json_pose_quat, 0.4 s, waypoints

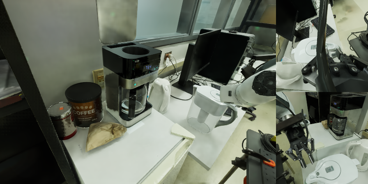R 336 -187 285, 2 -77 -64, -92 24 -32, 33. Camera 436 523 645, 46 -70 -55, -81 -59 8
{"arm": {"position": [0.336, -0.187, 0.285], "rotation": [0.224, 0.503, -0.754, 0.359], "gripper": 0.033}}

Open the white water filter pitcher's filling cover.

{"arm": {"position": [0.339, -0.191, 0.282], "rotation": [0.180, 0.485, -0.767, 0.380]}}
